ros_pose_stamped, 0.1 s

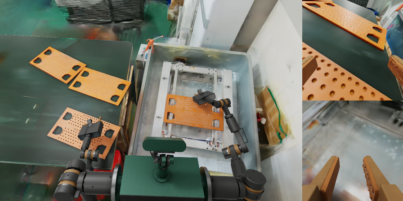R 729 -310 -8, 72 27 -64, 41 -91 8, 23. L 426 432 90, 94 1 -35, 12 -95 30, 72. Camera -113 49 1237, 52 1 -85, 3 -100 1
right_pose: {position: {x: 0.7292, y: -0.3105, z: -0.0077}, orientation: {x: -0.881, y: -0.207, z: -0.421, w: 0.056}}
right_gripper: {position: 0.0233}
left_pose: {position: {x: 0.4264, y: 0.4322, z: 0.0901}, orientation: {x: 0.809, y: 0.139, z: 0.565, w: 0.088}}
left_gripper: {position: 0.0720}

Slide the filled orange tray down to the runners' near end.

right_pose: {position: {x: 0.7205, y: -0.3102, z: -0.0162}, orientation: {x: -0.873, y: -0.243, z: -0.418, w: 0.070}}
right_gripper: {position: 0.0214}
left_pose: {position: {x: 0.4264, y: 0.4322, z: 0.0901}, orientation: {x: 0.809, y: 0.139, z: 0.564, w: 0.088}}
